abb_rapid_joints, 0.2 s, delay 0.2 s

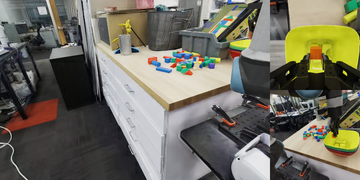R joints -240 -93 111 -108 -90 -148, 344 -319 156, 0 0 -100, 100 -3 0, 23. Camera -101 582 303, 81 -34 -47, -42 -91 -6
MoveAbsJ [-239.5,-93.1,111.2,-108.1,-89.9,-147.6], vmax, fine, tool0;
g_MoveTo 23.4;

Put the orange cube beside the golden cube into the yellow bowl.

MoveAbsJ [-240.7,-89.4,115.7,-116.2,-89.9,-148.8], vmax, fine, tool0;
g_MoveTo 0.4;
